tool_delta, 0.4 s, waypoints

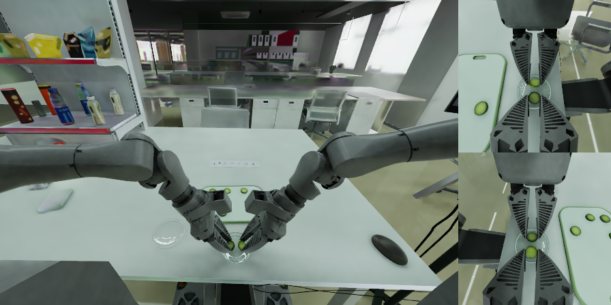R 55 525 319, -47 88 0, -1 -1 100, 29. L -1 526 320, 47 88 1, 1 0 -100, 29. Base. Camera 557, 0 50 87, 100 -1 0

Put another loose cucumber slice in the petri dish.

R501500494501499501515 L506498493500500500515 B499500500
